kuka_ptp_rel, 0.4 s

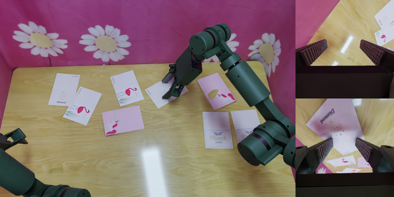R joints -44 112 -112 55 20 -90 -51, 559 -81 15, 4 39 -92, -99 10 0, 61. L joints -113 -121 93 -140 49 140 -3, 339 426 100, 26 0 -97, 58 -80 16, 85. Camera 54 36 929, 46 -4 -89, -10 -100 0

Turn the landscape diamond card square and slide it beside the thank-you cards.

R: PTP_REL {A1 -5.37, A2 1.05, A3 -1.62, A4 8.85, A5 -5.56, A6 -2.95, A7 8.38}
R: GRIP(60.4)
